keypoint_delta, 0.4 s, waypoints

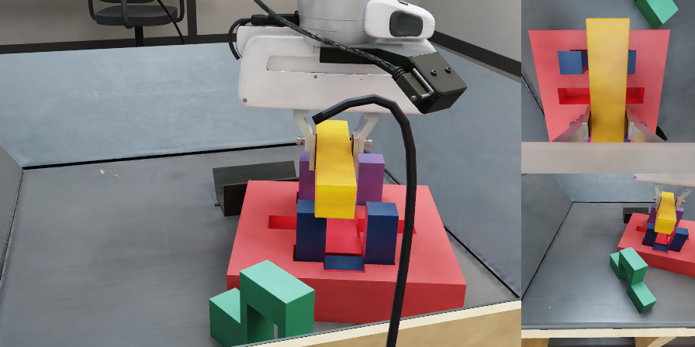R 77 257 642, -1 100 -2, -100 -1 8, 37. Camera 390, 0 39 92, 100 0 0

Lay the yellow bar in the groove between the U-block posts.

R507497506469499507542501501
